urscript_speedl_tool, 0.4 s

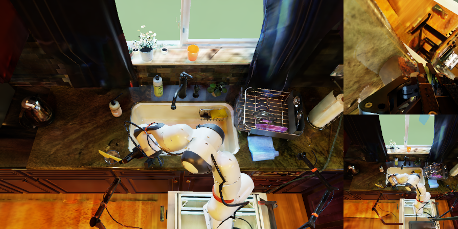R -306 1383 471, -82 52 -25, -25 -71 -66, 8. Camera 1456, -1 87 50, 100 1 0

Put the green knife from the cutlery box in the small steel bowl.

speedl(in_tool([-0.001, 0.001, 0.000, 0.00, 0.00, 0.00]), a=5)
rq_move(255)
